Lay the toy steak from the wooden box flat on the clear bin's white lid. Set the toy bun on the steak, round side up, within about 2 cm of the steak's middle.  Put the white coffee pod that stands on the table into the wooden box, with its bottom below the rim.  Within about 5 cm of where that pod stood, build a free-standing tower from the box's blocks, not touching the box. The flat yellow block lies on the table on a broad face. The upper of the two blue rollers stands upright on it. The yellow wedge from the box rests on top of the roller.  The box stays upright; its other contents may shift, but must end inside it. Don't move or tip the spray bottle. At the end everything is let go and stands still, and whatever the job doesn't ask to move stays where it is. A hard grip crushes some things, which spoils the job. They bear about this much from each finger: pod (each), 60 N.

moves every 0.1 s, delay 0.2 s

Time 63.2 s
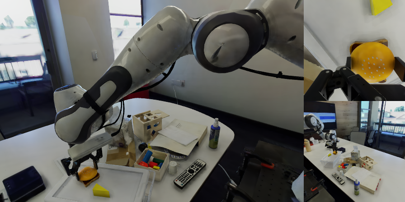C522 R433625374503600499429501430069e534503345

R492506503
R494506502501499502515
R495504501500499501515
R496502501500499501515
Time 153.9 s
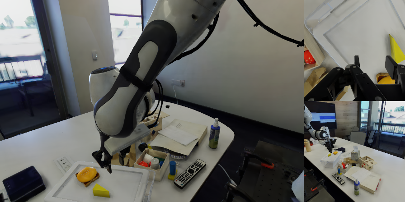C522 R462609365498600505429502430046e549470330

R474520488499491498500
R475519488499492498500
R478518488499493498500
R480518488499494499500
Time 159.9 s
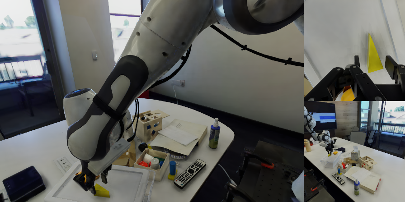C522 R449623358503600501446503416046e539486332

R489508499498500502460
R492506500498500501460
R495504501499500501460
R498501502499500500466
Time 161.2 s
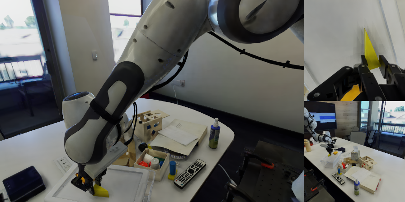C522 R446626357500600500445500416025e537489333

R502499500
R502499500
R502499500
R502499500
R502499500
R502499500
R502499500
R502499500
R502499499
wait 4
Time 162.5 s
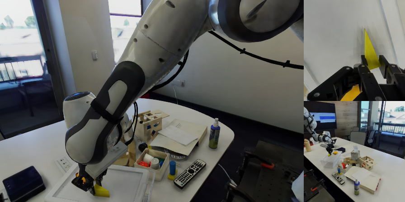C522 R446626357500600500445500416025e538488333

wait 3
R502492500
R505485500
R519474508
R533466516500499499490
R543470525500498499490
R547477529500497500490
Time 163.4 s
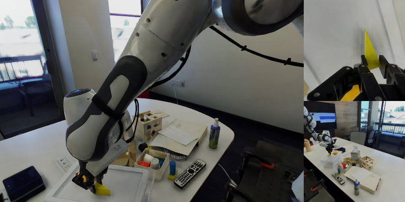C522 R448622357500600500446500416025e539485333

R548485530500497500490
R535492521
R534494521500498500490
R533494522500497501490
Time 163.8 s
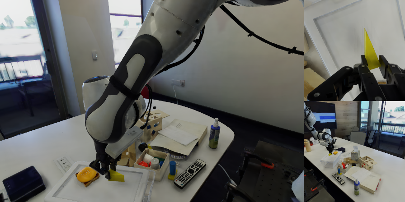C522 R460616365501600500447500415025e545475335

R536494526501497501490
R528494521
R529495522500497501490
R530496523500497501490
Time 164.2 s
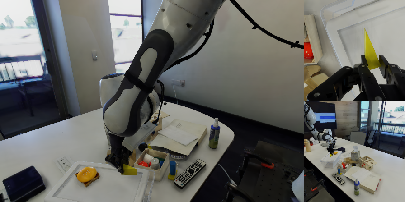C522 R471616371501600500449501414025e549471338

R534497527500497501490
R526497522
R526499522500497501490
R527500523500497501490
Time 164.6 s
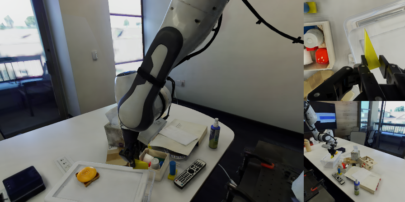C522 R481616378501600500451501413025e553467341

R531503525500497501490
R523502520
R524503521500498501490
R525505522500497502490
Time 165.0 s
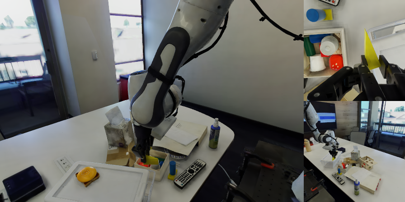C522 R490617385502600501453501412025e556465345

R529507524500497502490
R521505519
R522505521499498501490
R522506522499497502490
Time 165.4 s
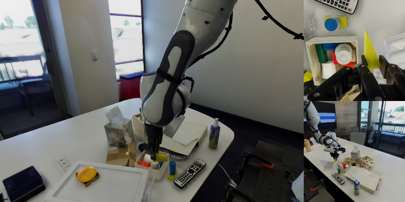C522 R500620391502600501456502410025e558465349

R523507523500497502490
R520506521
R515508517
R508510513
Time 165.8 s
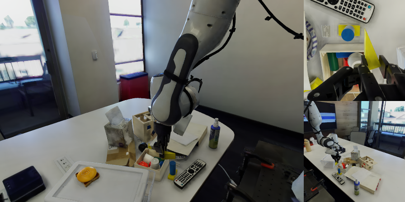C522 R509622397502600501458502409025e560465353

R504512511500499502490
R502514510
R501514510
R500514510
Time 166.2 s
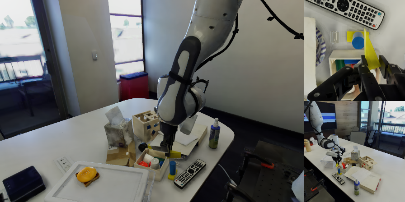C522 R514624400502600501459502409025e561465356

R498513510500499501490
R497511509
R496510509
R495509509
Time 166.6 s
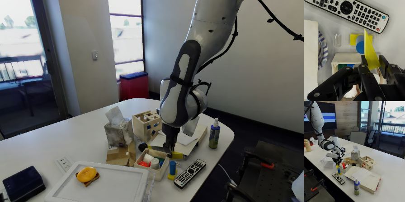C522 R517626401502600501460502409025e561466358

R494509509
R494509509
R493508508
R493508508
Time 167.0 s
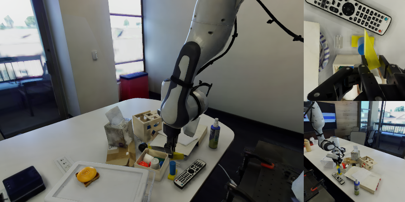C522 R518627401502600501460502408025e560467359

R492507508
R492506508
R492506507
R492506507
R492506507
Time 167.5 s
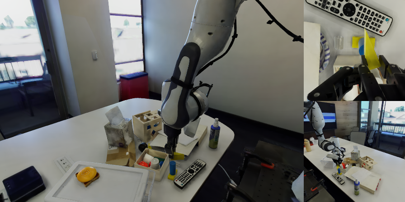C522 R518628402502600501460502408025e560467360

R493505506
R495503504
R497502502
hold
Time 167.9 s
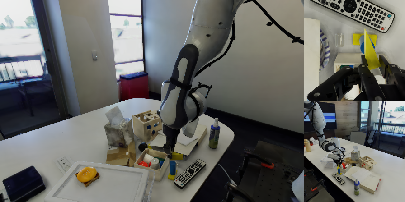C522 R517629403501600501460501408025e560469361

hold
R501498499
R501498499
R501498499
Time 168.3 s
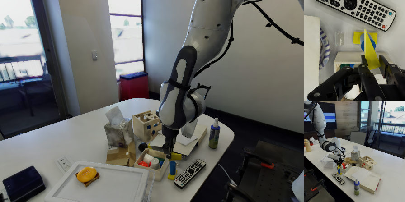C522 R516630404501600501460501408025e559469362

R501498499
R501498499
R501498499
R501498499
R501498499
R501498499
R501498499
R501498499
R501498499
R501498499
R502499499
R502499498
R502499498
R502500499
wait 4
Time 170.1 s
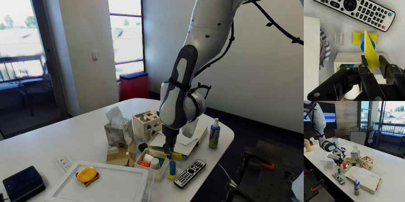C522 R516630403501600501460501408025e560469361

hold
R499504500
R499507499
R499510499
R498513499
R498514499
R497515500
R496516501
R495515502
R493514503
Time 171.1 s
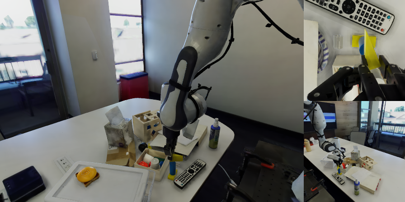C522 R517631402502600500460501408025e559470362

R493513504
R492512505
R492511505
R492510505
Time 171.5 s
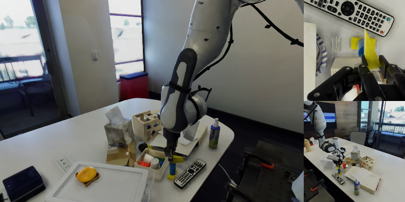C522 R518632401502600500460501408025e558470362

R492510505
R492510505
R494509505501500501526
R496507504500500501526
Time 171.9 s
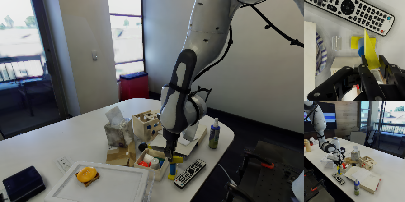C522 R517633402502600501460501408025e558471362

R498504503500500501526
R500501502500500501518
R501499501500500500509
R501498499
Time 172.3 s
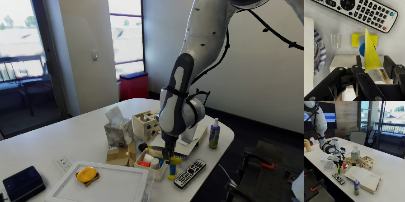C522 R516635403501600501460501408045e557473363

R500497498
R500497498
R501497498
R501497498
R501497498
R501498498
R501498498
R501498499
R501498499
R502498499
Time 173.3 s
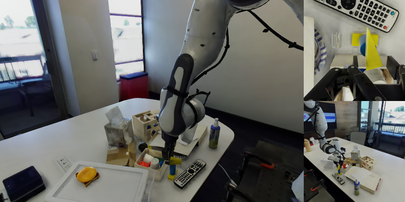C522 R515636403500600501460501408050e557474364

R503498499
R503499499
R503499500
R502500500
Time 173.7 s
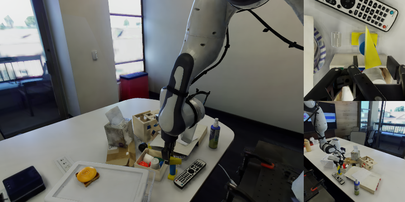C522 R515635403500600501460501408050e557473364

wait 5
R500490500
R500480500
R500466500
R500455499
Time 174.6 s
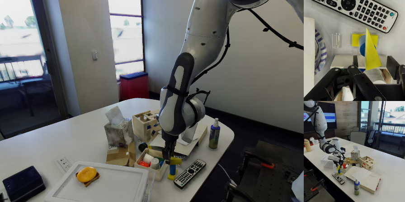C522 R516634403501600501460501408050e557472363

R501446498
R502442498
R503455497
R503471497
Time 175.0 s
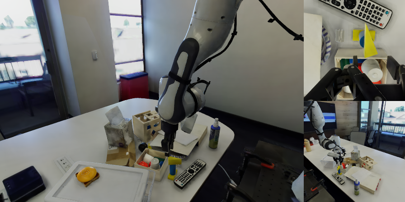C522 R515623404501600501460501408050e562465358

R504486498
R503495499
R502499501
hold
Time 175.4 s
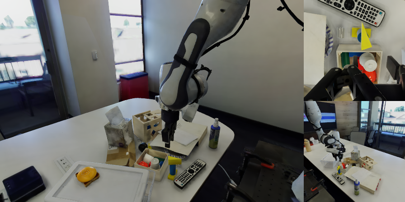C522 R515613403500600500460500408050e569458354

hold
R499500502
R499500502
R499500502
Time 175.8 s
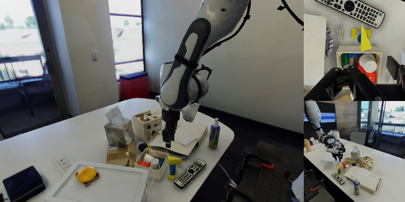C522 R516613402501600500460501408050e569458354

hold
hold
hold
hold
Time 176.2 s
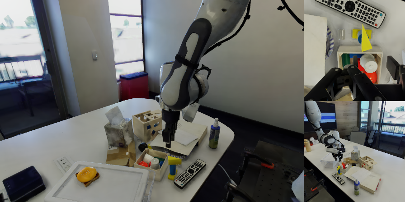C522 R516613403501600501460501408050e569458354

hold
hold
hold
hold
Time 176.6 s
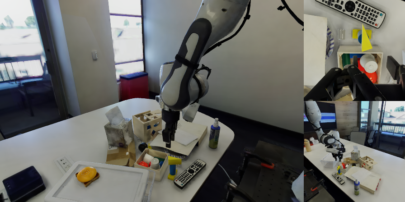C522 R516613403501600501460501408050e569458354

hold
hold
hold
hold
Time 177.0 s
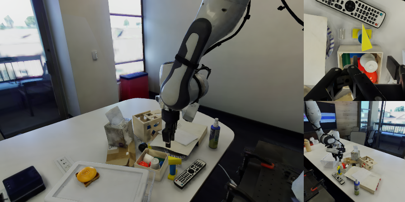C522 R516612403501600501460501408050e569458354

hold
hold
hold
hold
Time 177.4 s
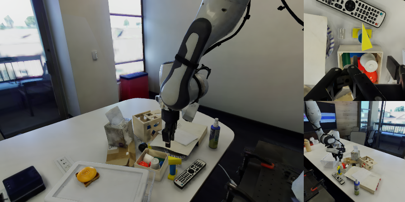C522 R516612403501600501460501408050e569458354

done
